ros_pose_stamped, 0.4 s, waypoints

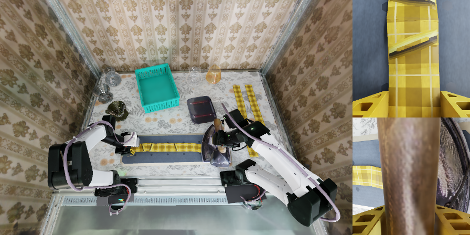R 154 -207 105, 22 28 -93, -7 -95 -30, 37. L 188 230 23, -4 -49 -87, -100 5 1, 44. Camera -124 1 852, 50 -1 -87, -7 -100 -3
right_pose: {position: {x: 0.1538, y: -0.2070, z: 0.1052}, orientation: {x: -0.982, y: 0.053, z: -0.104, w: 0.148}}
right_gripper: {position: 0.0366}
left_pose: {position: {x: 0.1882, y: 0.2299, z: 0.0225}, orientation: {x: 0.667, y: -0.699, z: 0.172, w: 0.190}}
left_gripper: {position: 0.0439}

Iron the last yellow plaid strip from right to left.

right_pose: {position: {x: 0.1498, y: -0.2015, z: 0.1048}, orientation: {x: -0.982, y: 0.058, z: -0.085, w: 0.161}}
right_gripper: {position: 0.0000}
left_gripper: {position: 0.0000}
